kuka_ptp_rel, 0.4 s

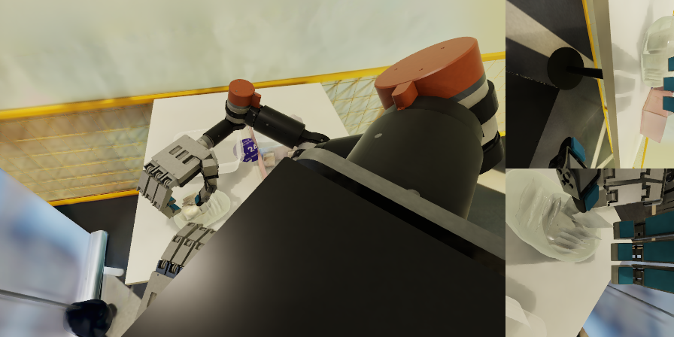R joints 138 -91 76 55 101 -78 98, 451 -186 103, -2 16 -99, -55 -83 -12, 31, tips -99 -63 138, -99 -111 135, -69 -121 128, -44 -137 125. L joints -85 -111 -65 33 -129 -70 -25, 285 -91 4, -6 -48 -87, 78 -57 26, 145, tips -106 36 147, -156 203 128, -127 221 127, -100 244 121. Torso joints 497. Base. Head -52 53. Camera 104 -51 690, 38 -47 -80, -79 -62 -1

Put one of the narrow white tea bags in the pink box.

R: PTP_REL {A1 0.94, A2 1.23, A3 -1.26, A4 7.63, A5 0.03, A6 1.88, A7 8.03}
R: GRIP(30.2)
L: GRIP(144.5)
